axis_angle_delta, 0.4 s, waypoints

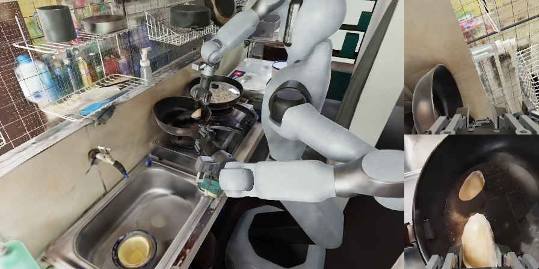R 437 -20 367, 8 33 -94, 96 -27 -1, 41. L 299 271 487, 79 -61 1, -22 -27 94, 30. Camera -82 953 998, 37 -73 -57, -89 -46 0

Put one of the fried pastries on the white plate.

right position: -0.6 -2.3 5.9; rotation: -0.86 -0.49 0.09 1.0; gripper: 3.9
left position: 0.0 0.0 0.0; gripper: 3.1
